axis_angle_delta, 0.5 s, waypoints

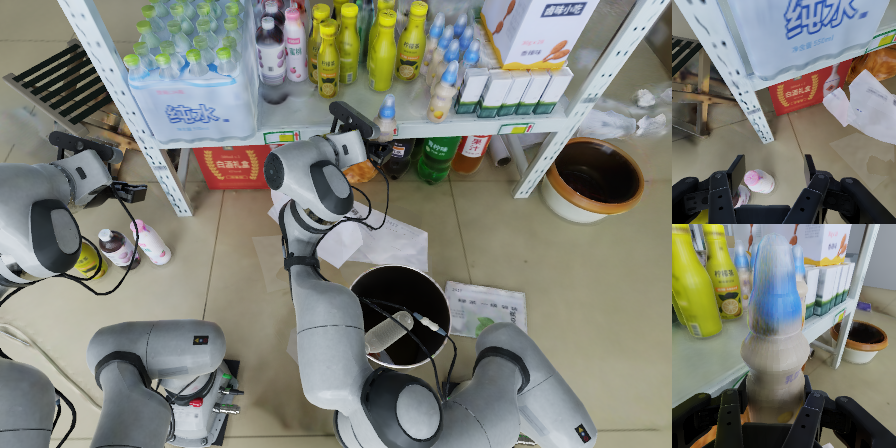R 529 -52 416, 69 -61 -39, -65 -76 1, 54. L 317 497 428, 64 -6 -77, -19 -98 -8, 66. Camera -173 11 1138, 52 3 -85, 9 -100 2

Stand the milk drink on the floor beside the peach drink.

right position: -6.8 8.4 -2.0; rotation: 0.00 -0.03 1.00 33.3; gripper: 1.4
left position: 1.5 -15.9 9.0; rotation: 0.11 0.86 -0.50 22.5; gripper: 6.6
